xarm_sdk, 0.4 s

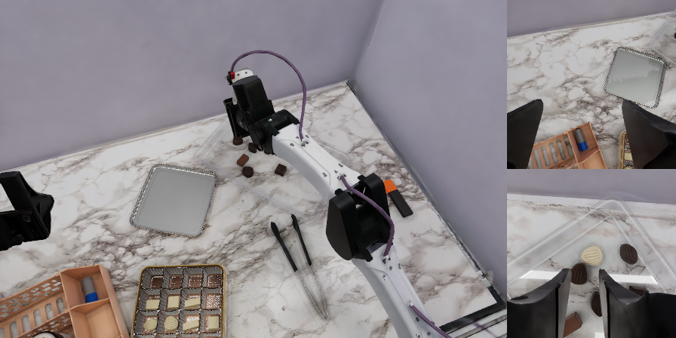R 674 -167 80, 81 7 -58, 7 -100 -1, 29. L 434 252 336, 89 -18 -42, -19 -98 1, 87. Camera 122 -9 765, 50 -18 -85, -33 -94 0
right.set_servo_cartesian([674.3, -166.7, 79.9, -178.7, -54.8, 3.2])
right.set_gripper_position(288)
left.set_servo_cartesian([434.2, 251.7, 335.6, 179.2, -65.1, -10.3])
left.set_gripper_position(850)

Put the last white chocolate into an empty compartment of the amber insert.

right.set_servo_cartesian([682.0, -170.5, 59.5, -179.6, -55.4, 2.5])
right.set_gripper_position(283)
